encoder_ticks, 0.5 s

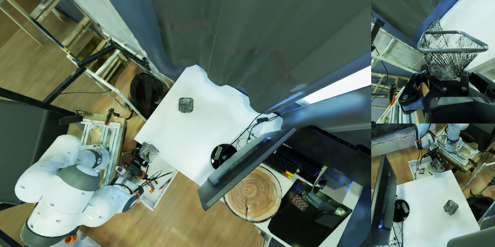R joints -12 30 -11 -159 88 108 35, 279 98 89, 27 88 -39, 61 -47 -64, 75. Camera 543 128 1143, -2 16 -99, 99 13 0
1907,2387,1922,243,3051,3271,2447,75

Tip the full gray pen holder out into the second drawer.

1960,2376,2011,197,3253,3282,2105,34
